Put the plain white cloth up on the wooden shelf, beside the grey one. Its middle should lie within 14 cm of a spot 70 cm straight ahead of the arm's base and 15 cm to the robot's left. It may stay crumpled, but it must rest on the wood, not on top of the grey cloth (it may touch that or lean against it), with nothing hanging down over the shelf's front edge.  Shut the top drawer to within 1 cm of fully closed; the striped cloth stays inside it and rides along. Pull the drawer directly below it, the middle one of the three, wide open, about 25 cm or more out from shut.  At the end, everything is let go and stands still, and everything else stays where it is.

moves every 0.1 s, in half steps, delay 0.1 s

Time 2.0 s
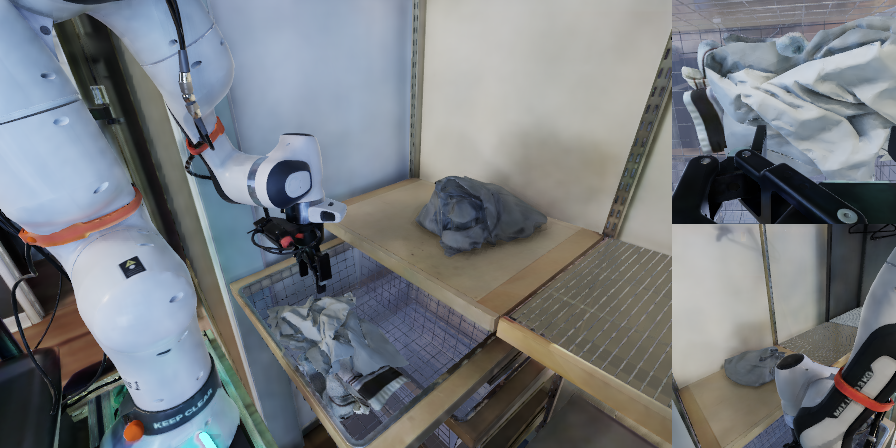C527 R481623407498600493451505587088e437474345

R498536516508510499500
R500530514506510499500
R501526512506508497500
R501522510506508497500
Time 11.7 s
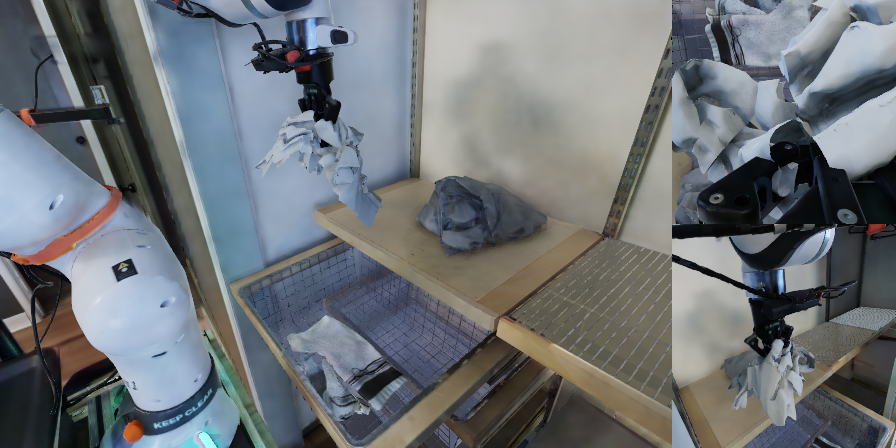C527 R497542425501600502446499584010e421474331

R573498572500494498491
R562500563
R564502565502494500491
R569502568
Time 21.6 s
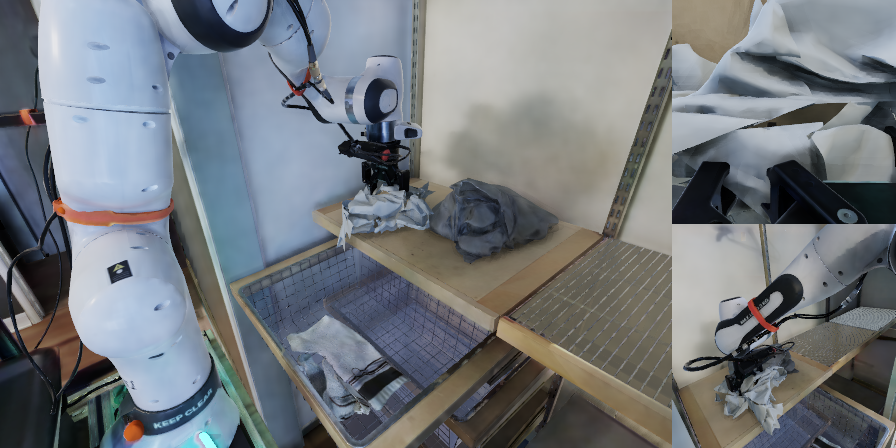C527 R531592452500600503436497577065e463482361

R496524498501502494460
R498522498501502494460
R496520497499502494460
R497518492498502496464
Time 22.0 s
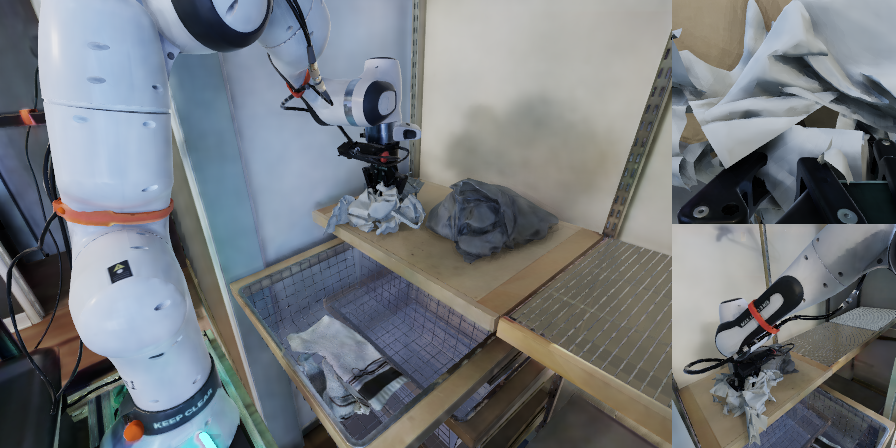C527 R531592453501600504436497577028e463482361

R497516488498502496472
R499516488498502498474
R499514488498500498476
R499514488498500498476
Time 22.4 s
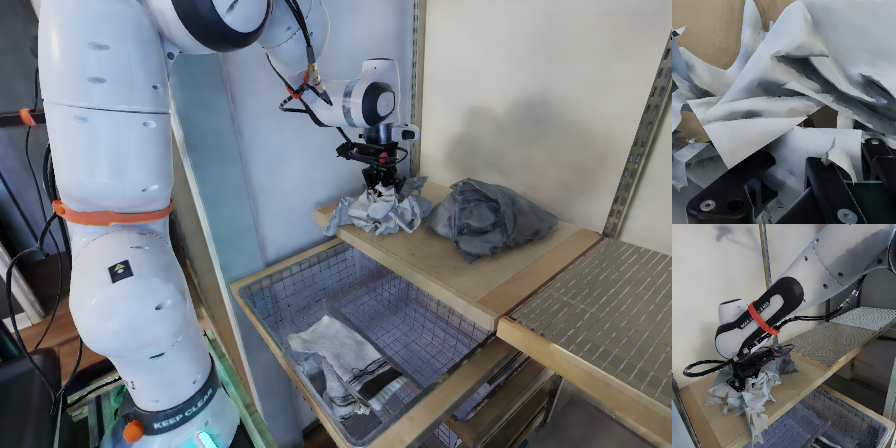C527 R530593453501600504436498577024e463482361

R499514488498500498476
R501514488
R501514488
R501514490
R501514490
R496498497
R492480503
R489464511
R486450520
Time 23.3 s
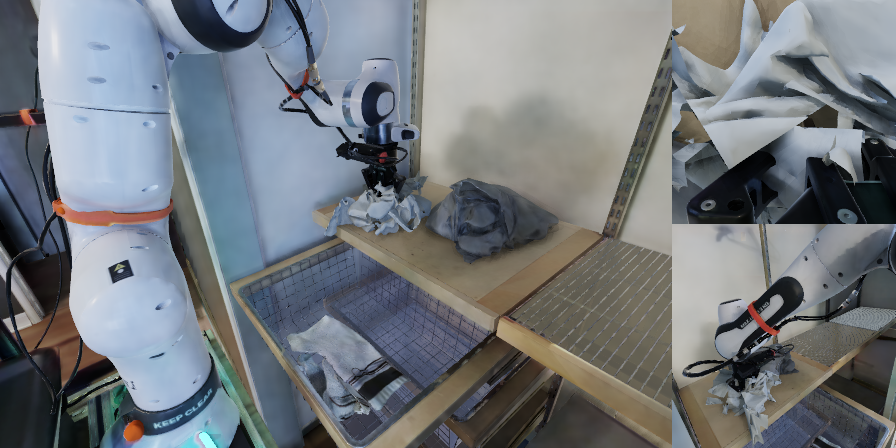C527 R530592454502600504436498577023e463482361

R486444534
R489440546
R493446557
R500458566
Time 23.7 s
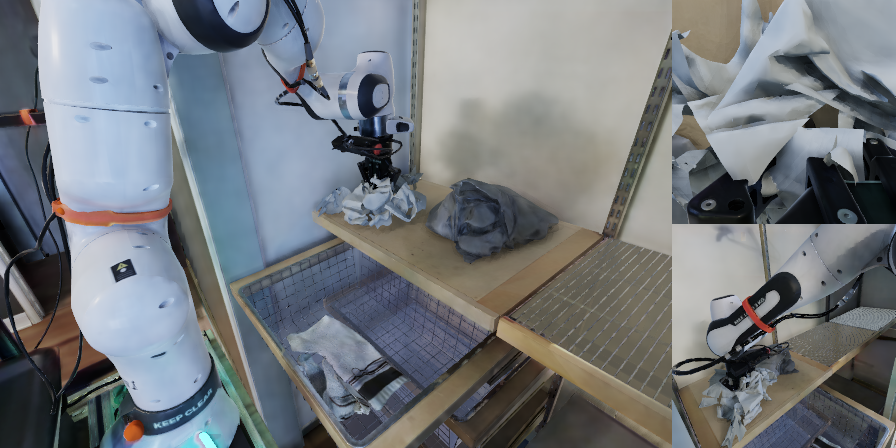C527 R527587459502600504436498577023e463483363

R503470574
R507478578
R509482559
R510490553
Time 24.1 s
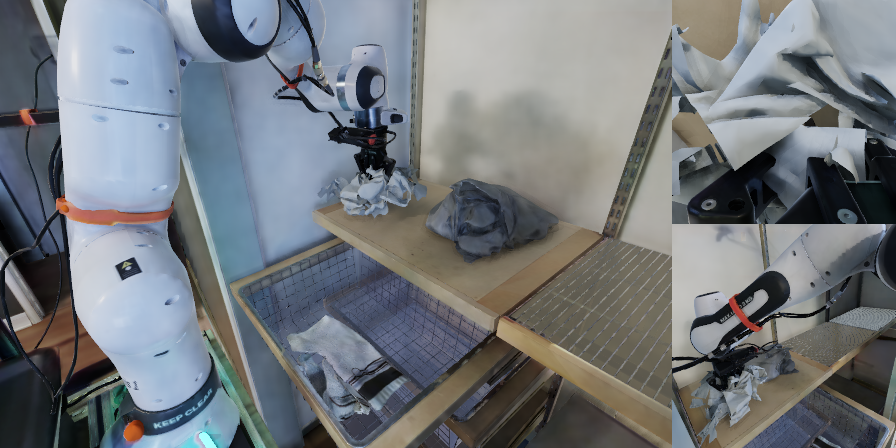C527 R526586469502600504436498577023e465486367

R511496545
R510494533
R509498525
R510500517
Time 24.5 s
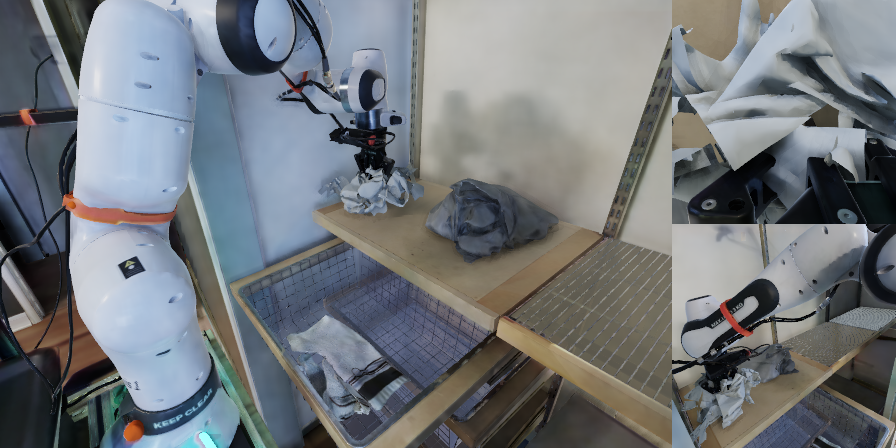C527 R527588474502600504436498577022e468489371

R510500513
R509494509
R509496507
R509500507
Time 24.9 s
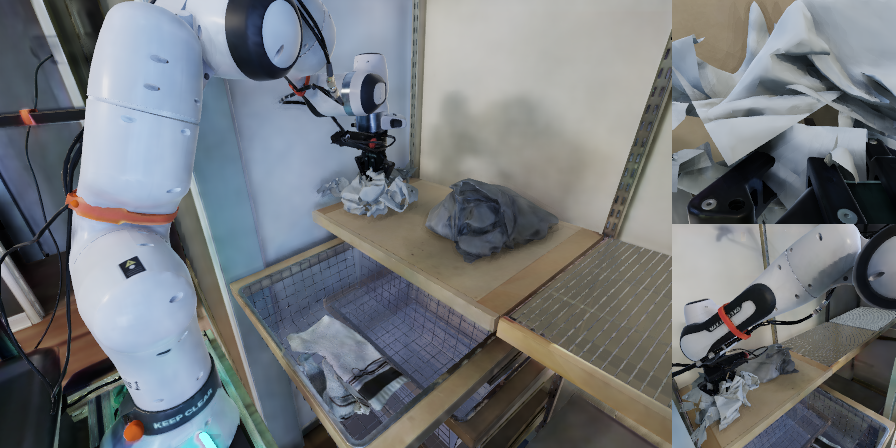C527 R527590475501600504436498577022e469490372

R509506507
R509510507
R509510507
R509506507
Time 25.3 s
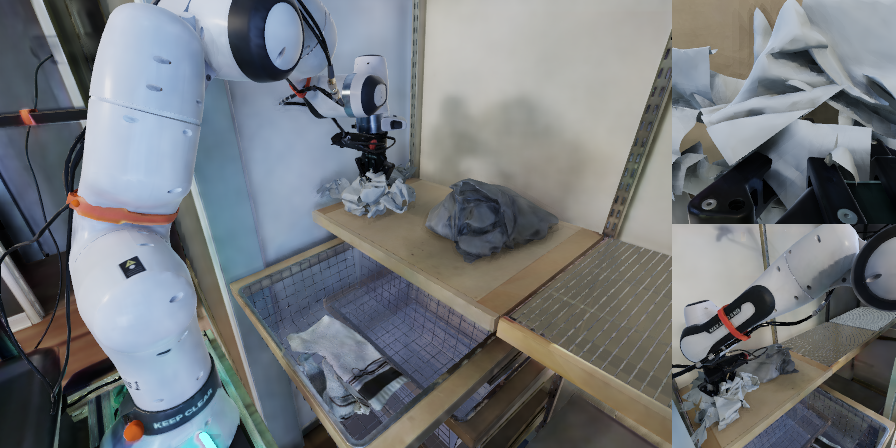C527 R527591475501600504436498577022e469491373

R509504507
R509504505
R509504505
R509504505
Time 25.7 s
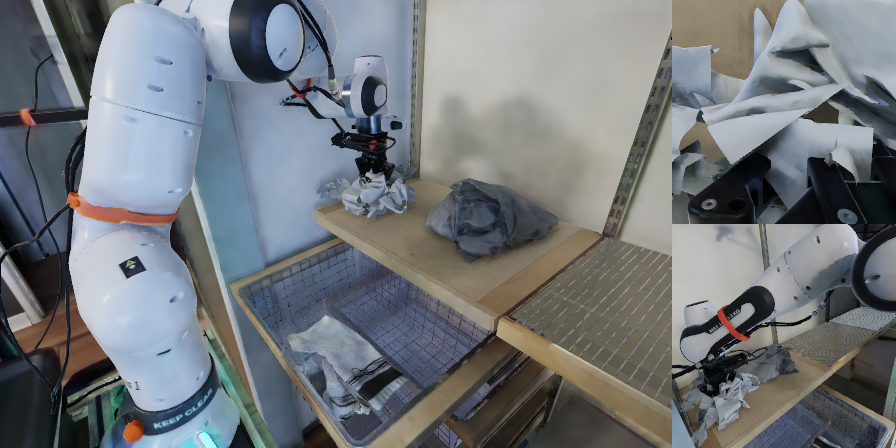C527 R527591475501600504436498577022e469491373

R509504505
R506502503
R506502501
R504502500
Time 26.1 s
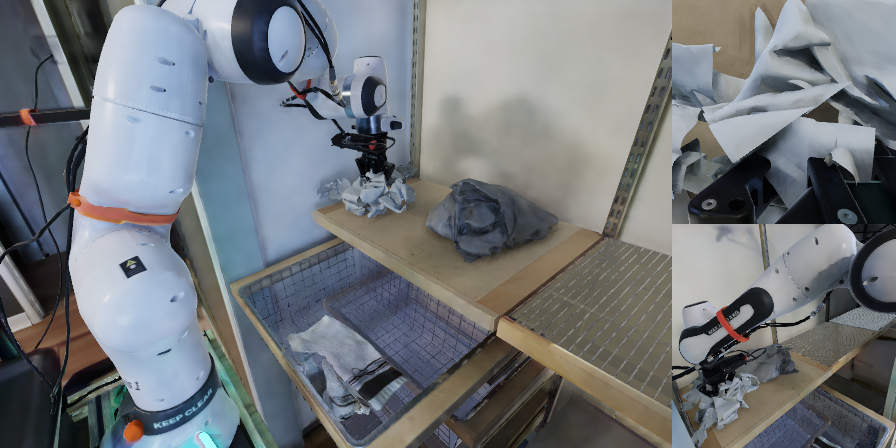C527 R528591476502600503436499577022e470492373

R504500498
hold
hold
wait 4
R498500498500500500540
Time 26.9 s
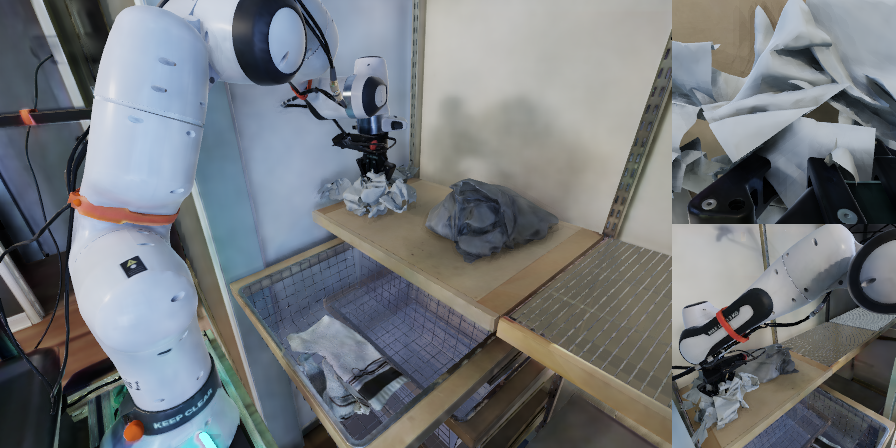C527 R528591476502600503436499577022e470492374

R498500498500500500540
R498500498500500500540
R496496500500500500540
R496492502502500500540
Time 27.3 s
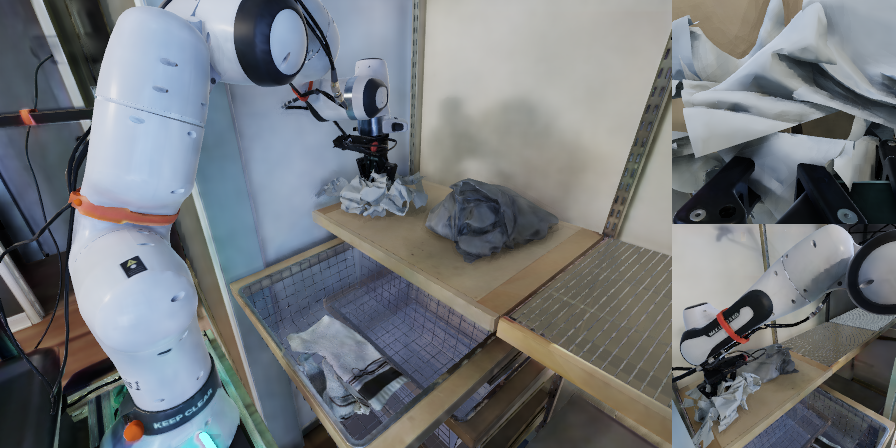C527 R529593475502600502436500577051e470492374

R496488502502500500537
R496486502502500500528
R496486502502500500519
R496488502502500500510
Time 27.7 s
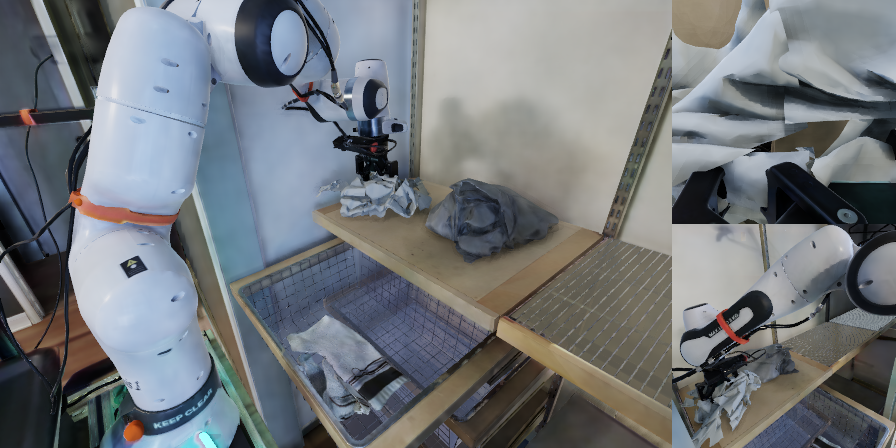C527 R528593476502600503436499577087e470492374

R496490500
R496494498
R496498497
R496500497
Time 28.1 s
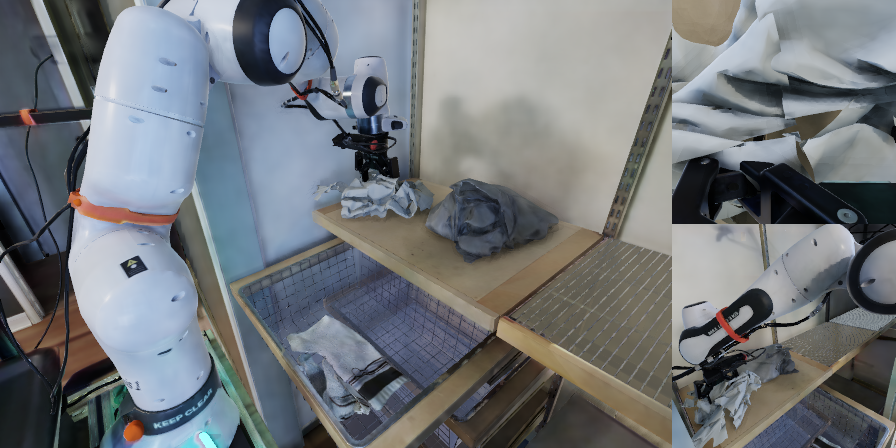C527 R529591476503600503436499577088e470492374

R496502497
R496502497
R496502497
R496480497
R496456497
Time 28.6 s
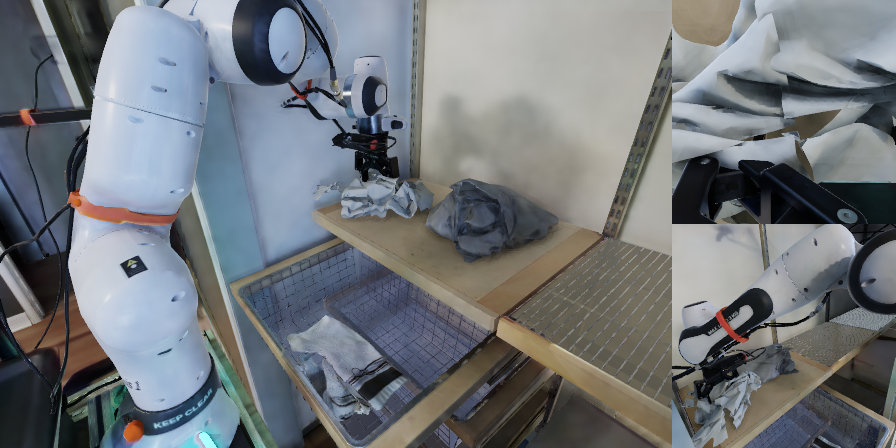C527 R528591476503600503436499577088e469491373

R497432492
R499416488
R499396476
R502382464
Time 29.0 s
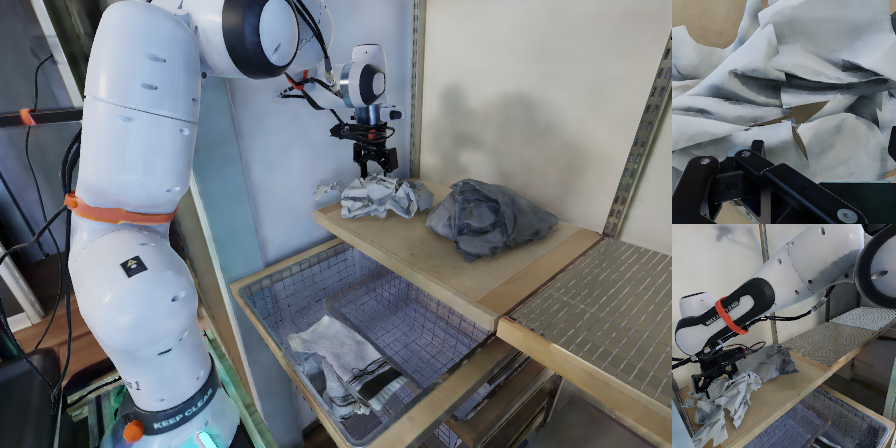C527 R527579474503600504438499578088e466488370

R504372451
R505366443
R524380429
R540394417
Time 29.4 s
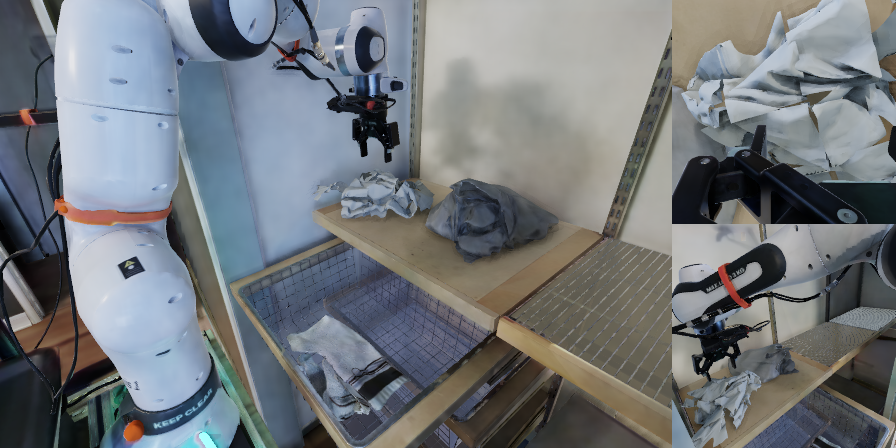C527 R529560466504600504438499579088e461483364

R547428424
R547456438
R537476457
R527488471
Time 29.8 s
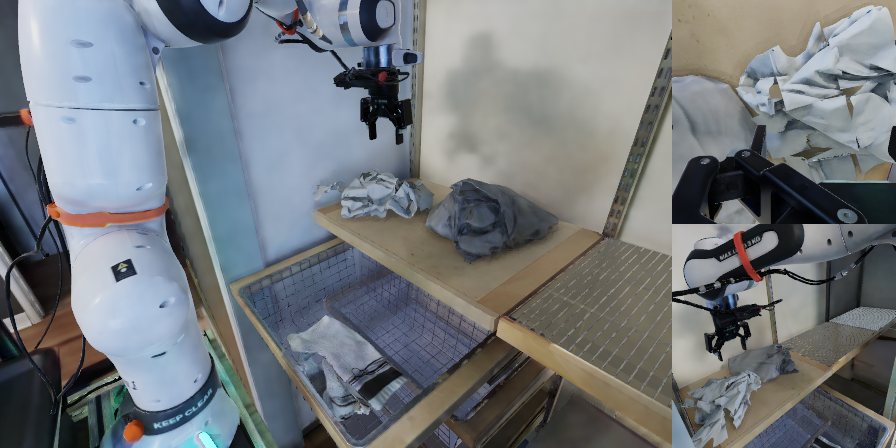C527 R534553457504600504438499579088e459480359

R519492478
R518490482
R516488482
R516486482
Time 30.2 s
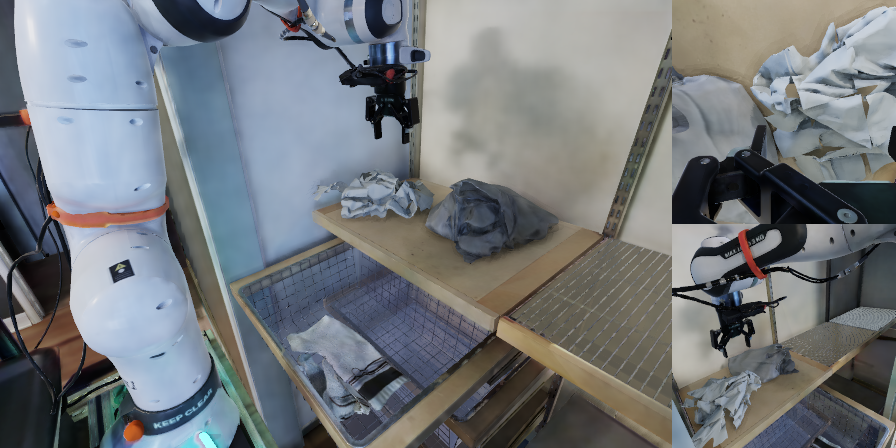C527 R536552454503600503438499578088e459480358

R516486482
R516486482
R514490486
R511492491
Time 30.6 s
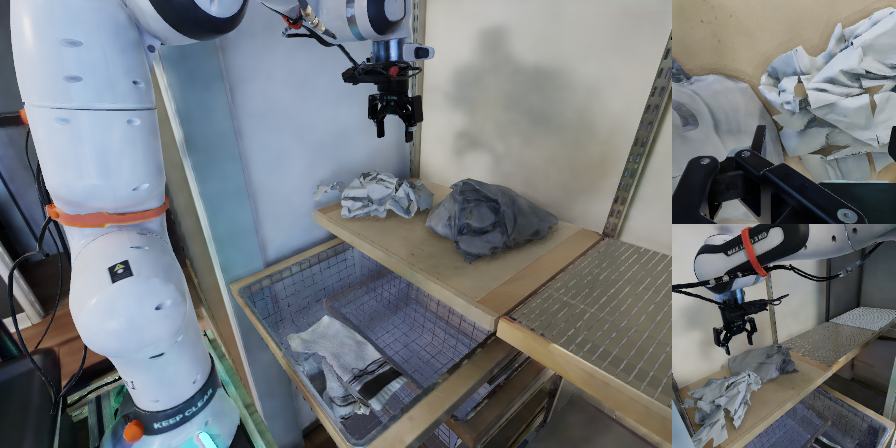C527 R538551452503600503438499578088e459480358

R507494495
R505496495
R506496497
R506494497
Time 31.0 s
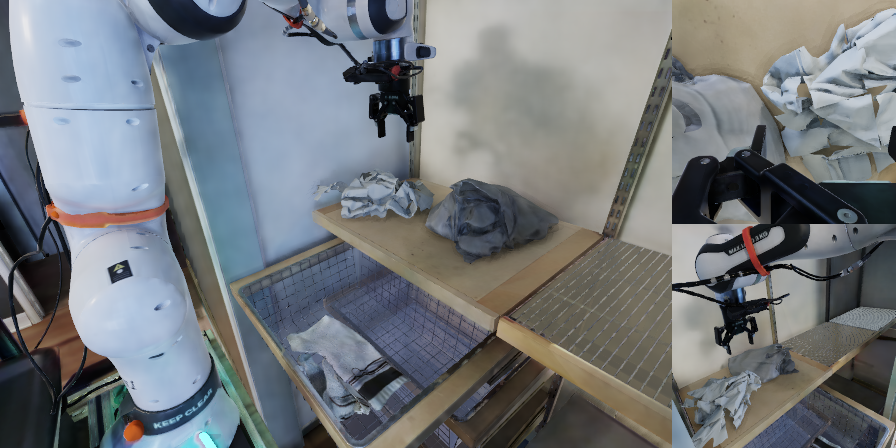C527 R538551452503600503437499578088e459480358

R506494499
R504496502
R504500503
R502502504
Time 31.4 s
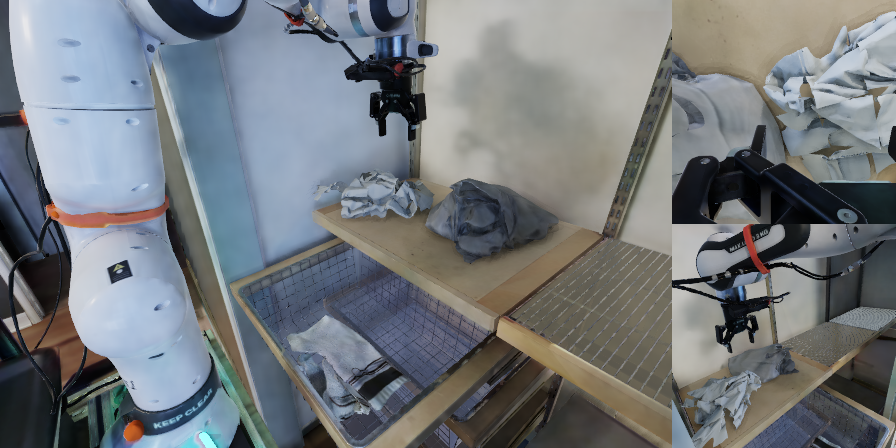C527 R539550451503600503436499577088e459480358

R502504504
R502504504
R502504504
R502504504
R502502504
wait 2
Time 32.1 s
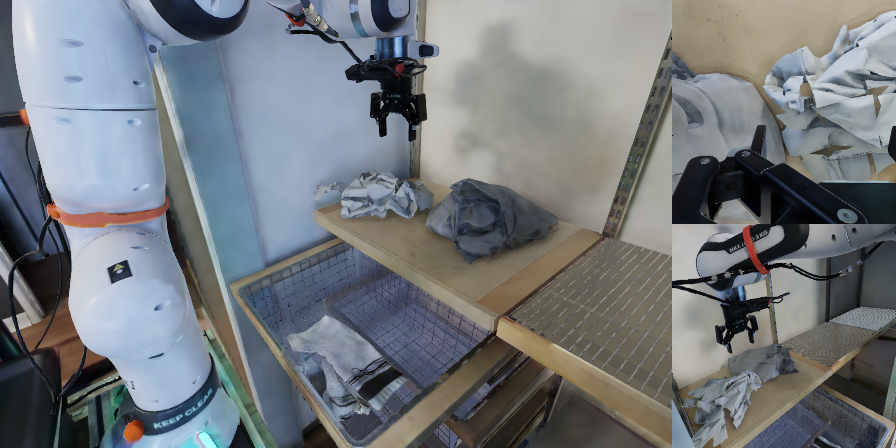C527 R539550451502600503436499577088e460480358

hold
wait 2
R520502479502486498492
R541502459502472498492
R563504440504462498486
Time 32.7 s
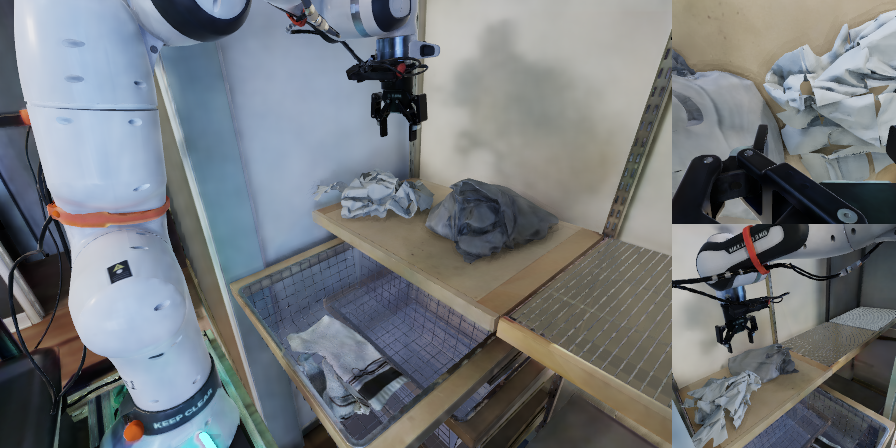C527 R541550450502600503432499573080e460480357

R574504431506458497491
R560504444505464495494
R558506449507462495491
R558506451509460493491
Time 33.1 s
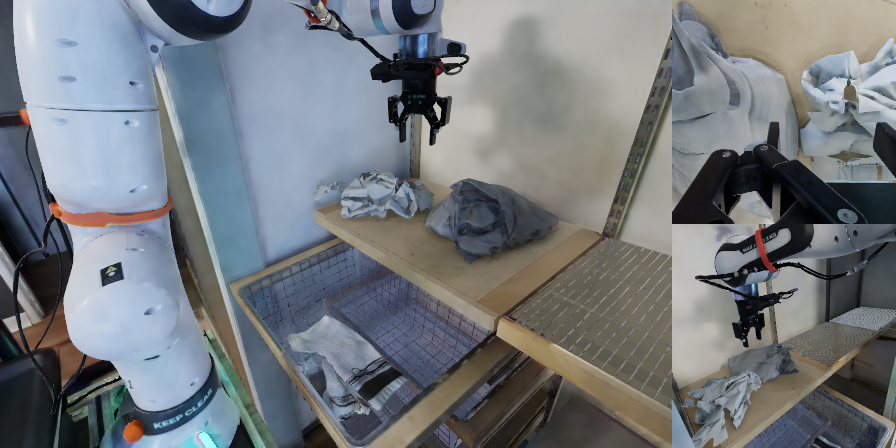C527 R551550440501600505419498559069e462480355

R550506460507466493494
R557508451507464493491
R560510448507460493491
R551512458507466495491
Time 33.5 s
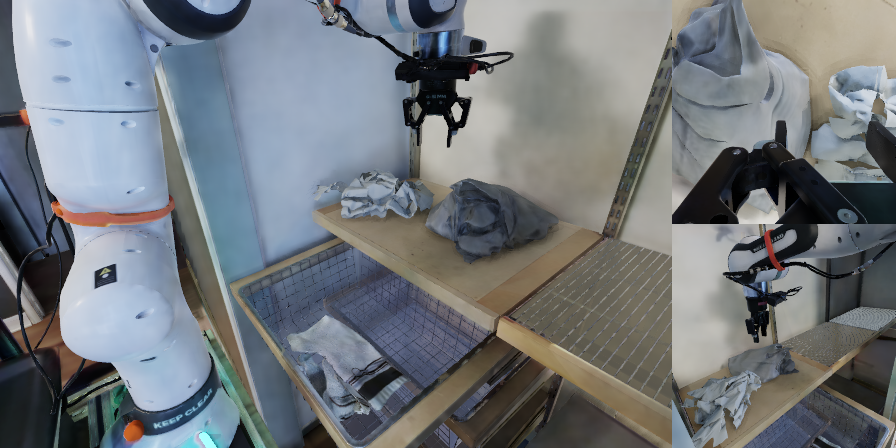C527 R560550432501600507409498540054e464480353

R559512455509464495489
R565512452509460493492
R558508461507466493494
R563506456507464493491
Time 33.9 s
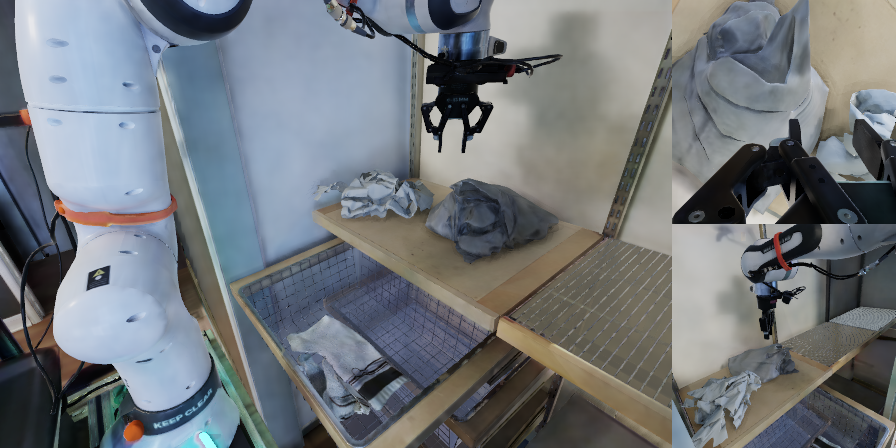C527 R566551425500600509403497525044e466481352

R569506455509460493491
R562504464507466493494
R568508460507464493491
R571512457507460493491
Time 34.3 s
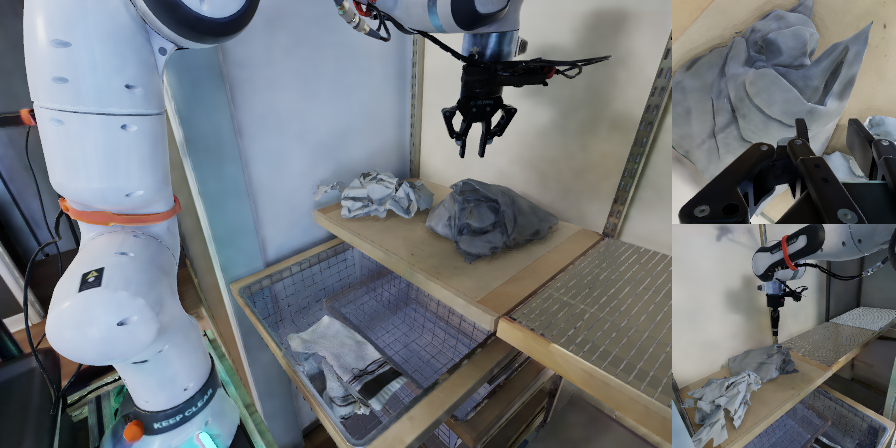C527 R574552417499599511400498507033e469482350

R560512467507466495494
R564518462507464495492
R567522458507460495491
R554518467505466495494
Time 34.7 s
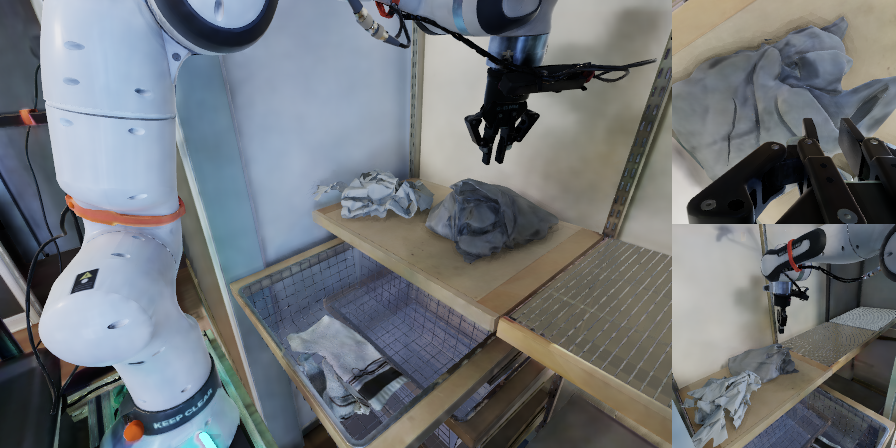C527 R582555411498599514401500488017e474484349

R558526463506468497495
R560534461506466497495
R560536461506466497500
R561546456506466497494
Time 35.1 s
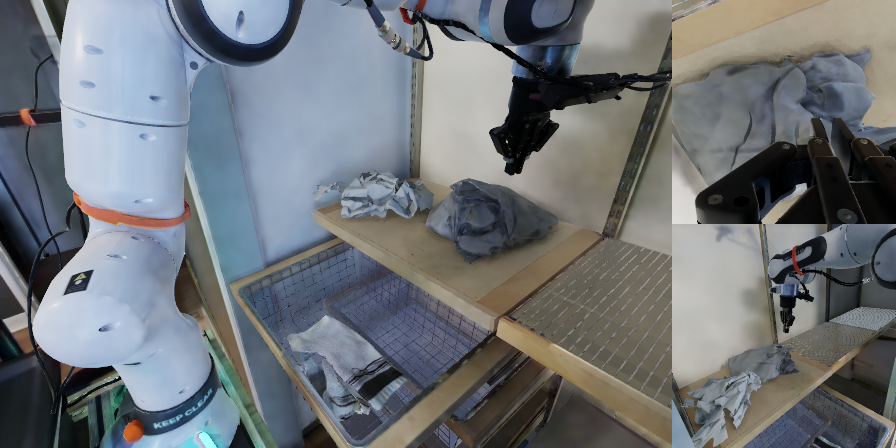C527 R591560403497599515405502469011e481488348

R561552456506466497494
R558552461506466497500
R545538474506474497500
R540532481506478497494
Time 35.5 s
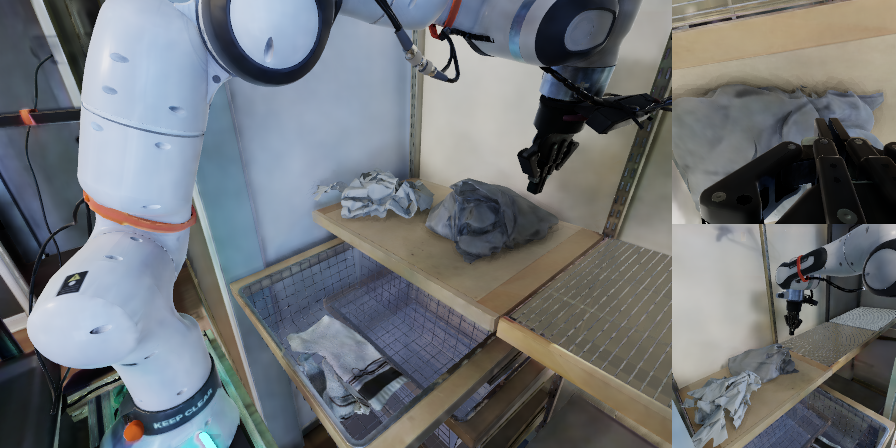C527 R598567397495599516410502456006e486492347

R535526486506480497494
R533522488506482497500
R529520488504484498500
R525518491504488498500
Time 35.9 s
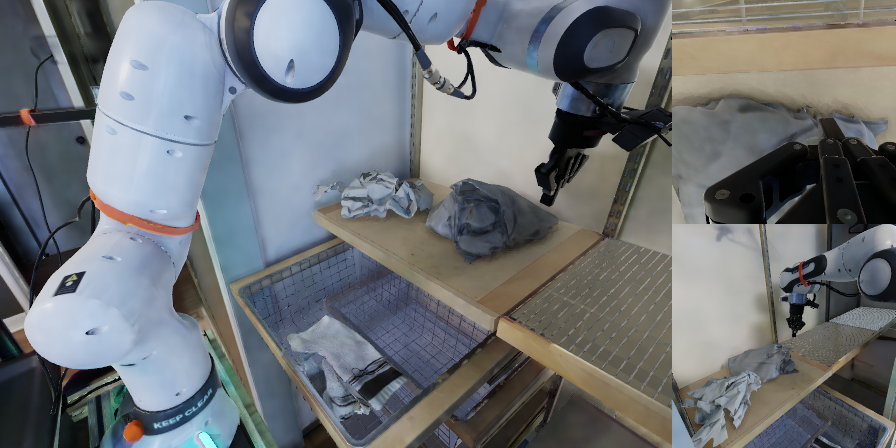C527 R602571394494598517414504448000e490495346

R519514492504490498500
R517512494504490498500
R517510494504492498500
R517510494504492498500
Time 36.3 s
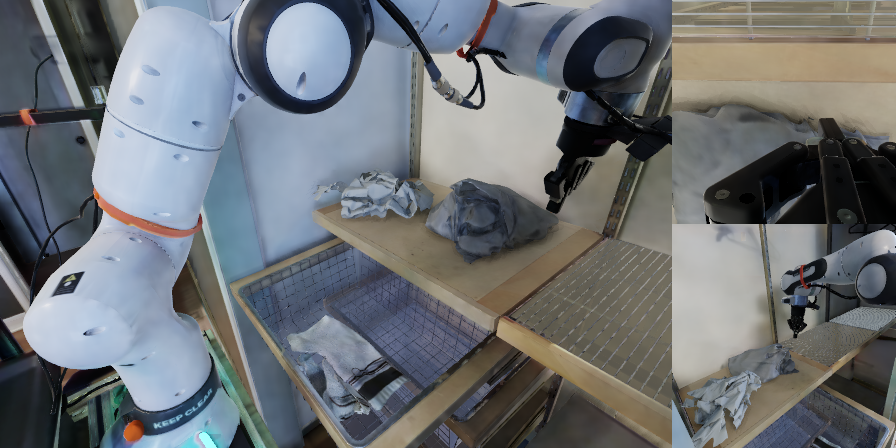C527 R604574392494598517417504444000e492497346

R515510494504492498500
R512508497502494498500
R510504499
R508500501
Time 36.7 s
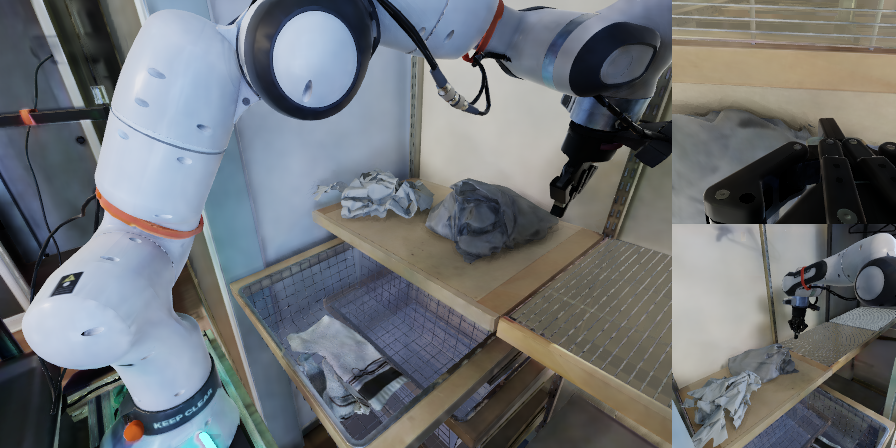C527 R605576391493598517419505442000e494498346

R506498501
R506498501
R504498502
R504498500
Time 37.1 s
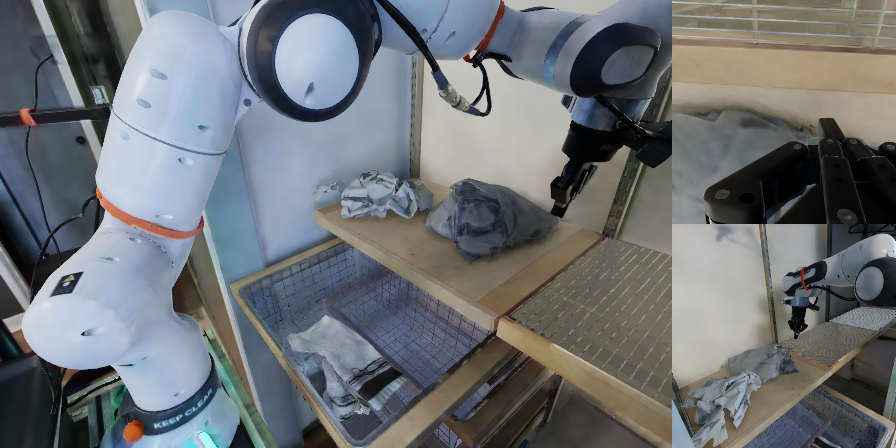C527 R605575392494598518419505442000e494499346

hold
R504500498
hold
hold
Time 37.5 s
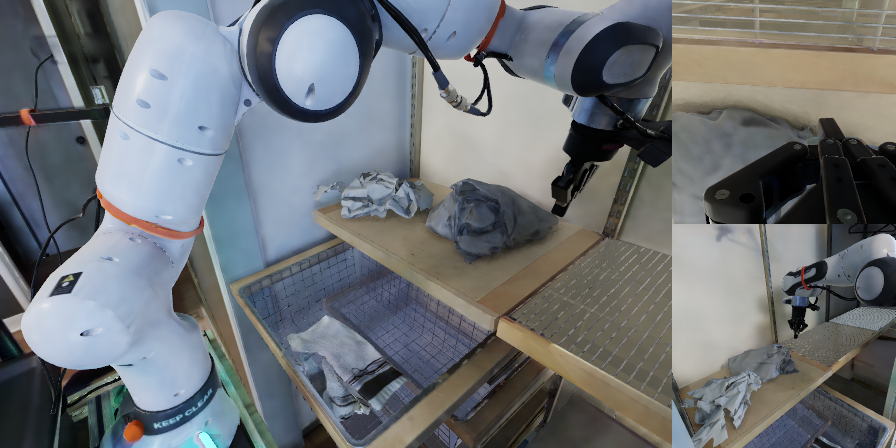C527 R606575392494598518419506442000e494499345

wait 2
R501528508
R500556516
R501582526
R498600531
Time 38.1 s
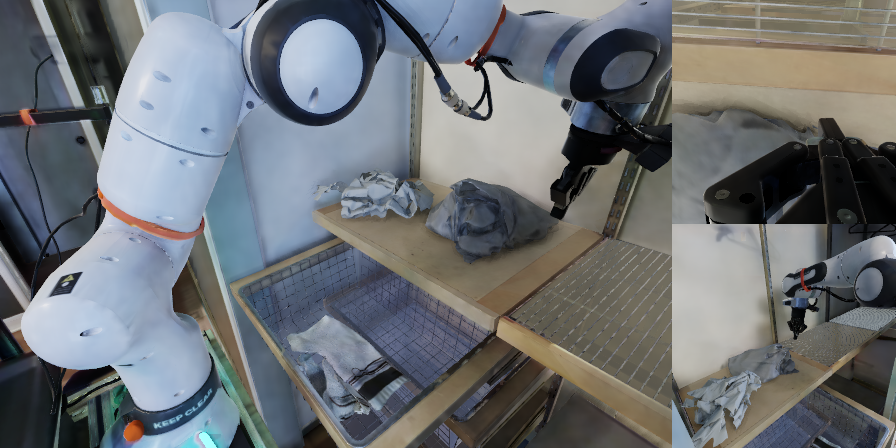C527 R606580393493598518419506441000e495500346

R497578523
R491568523
R489558524
R483552526
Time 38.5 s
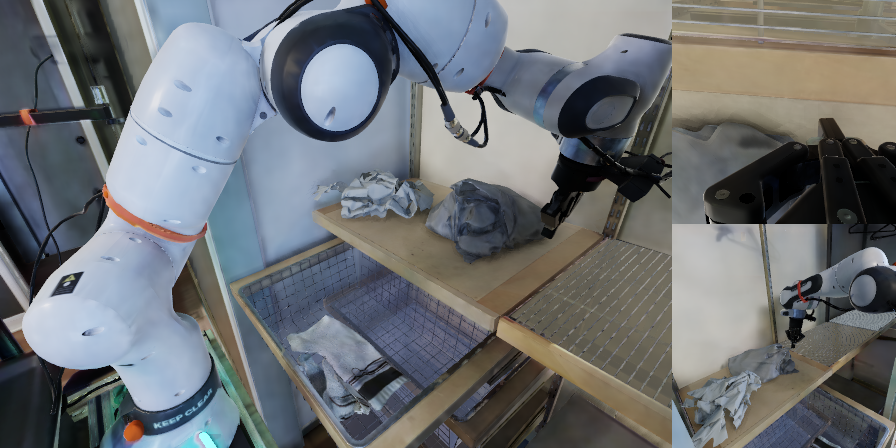C527 R606592397493598519420505440000e498503347

R478550531
R474544531
R472536532
R473524525498506498500
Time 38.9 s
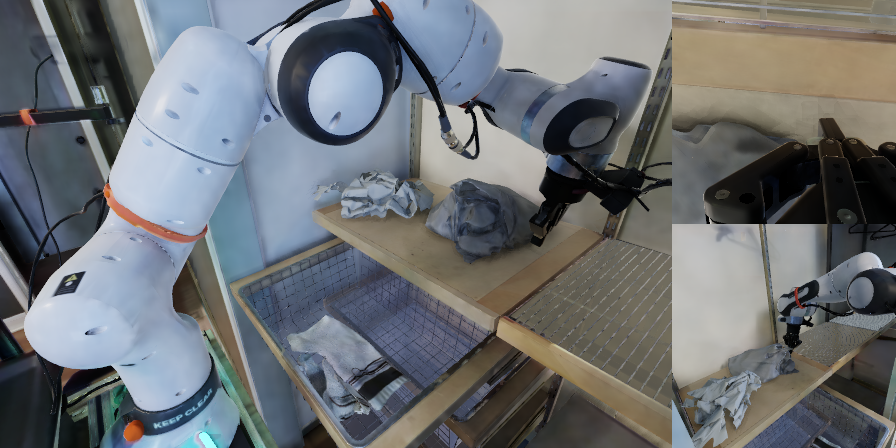C527 R604598402493598519420506440000e498504349

R474514521498506498500
R476508517498506498500
R476504515498506498500
R474500515498506498500
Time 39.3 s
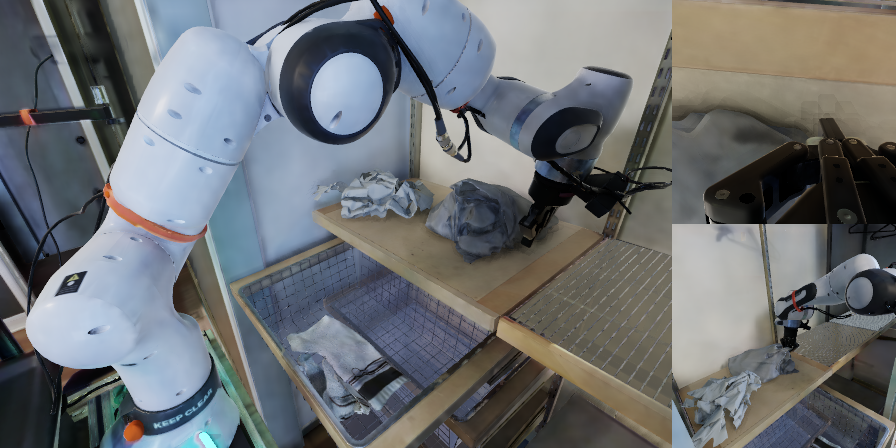C527 R602600406492598519421506440000e498504350

R472498516496506498500
R470498518496506498500
R468496518496506498500
R466496518498506498500
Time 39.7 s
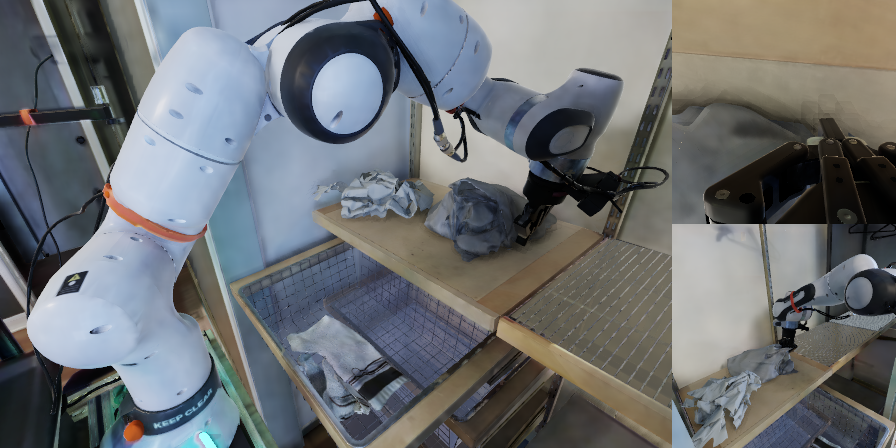C527 R600601409492598519421505440000e498504351

R467494514498506498500
R469494510498506498500
R469494508496506498500
R469494510496506497500
